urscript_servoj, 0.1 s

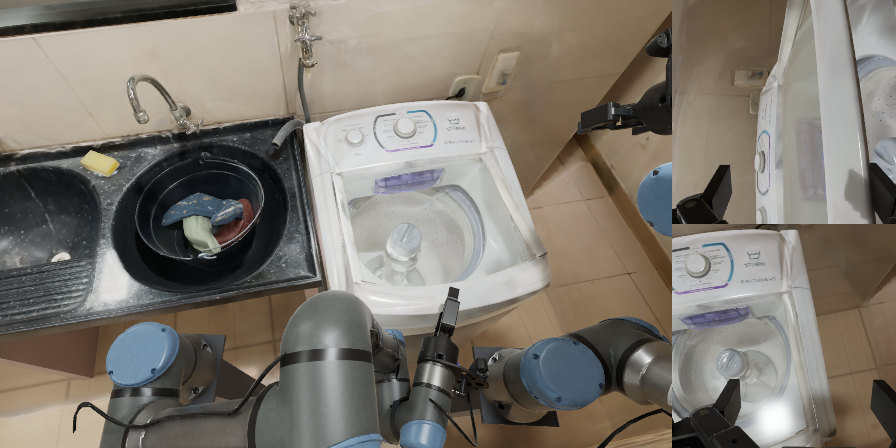R joints -71 -53 -111 -78 82 14, 367 -426 435, 49 2 -87, 3 -100 -1, 88. L joints -175 -143 -108 46 154 61, 164 -225 104, 93 -31 -18, -21 -4 -98, 88. Camera -109 15 925, 48 3 -87, 5 -100 -1
servoj([-1.2429, -0.9201, -1.9440, -1.3546, 1.4379, 0.2530]) # right
rq_move(0) # right
servoj([-3.0527, -2.4906, -1.8856, 0.8070, 2.6850, 1.0650]) # left
rq_move(0) # left

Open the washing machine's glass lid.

servoj([-3.0445, -2.4485, -1.8983, 0.7857, 2.6813, 1.0703]) # left
